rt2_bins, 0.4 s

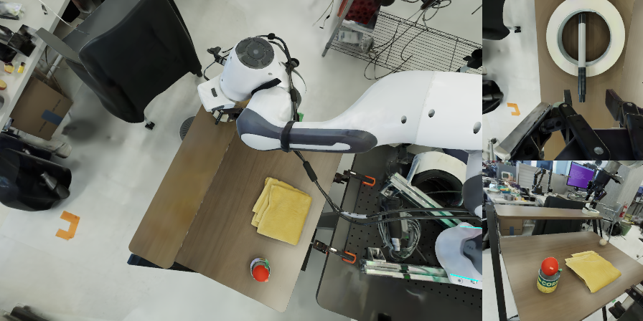R 820 -104 212, 26 3 -97, -97 1 -25, 47. Camera 643 166 949, 9 -21 -97, -92 -38 0

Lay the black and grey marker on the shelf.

0 133 127 116 129 128 125 123
